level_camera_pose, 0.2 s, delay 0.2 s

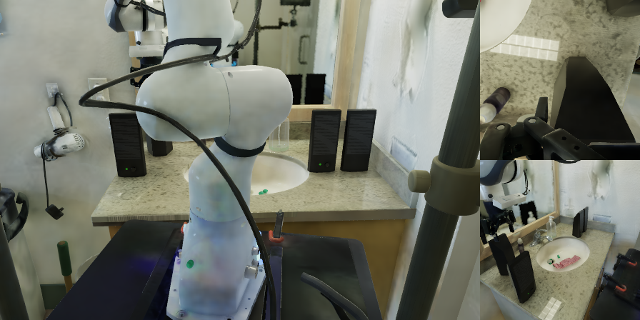R -293 306 1231, 1 100 -4, -98 1 -18, 87. Camera 526, 0 40 91, 100 0 0
R427576558501600496402501482087

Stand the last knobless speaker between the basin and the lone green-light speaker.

R426581560501600499401500483088
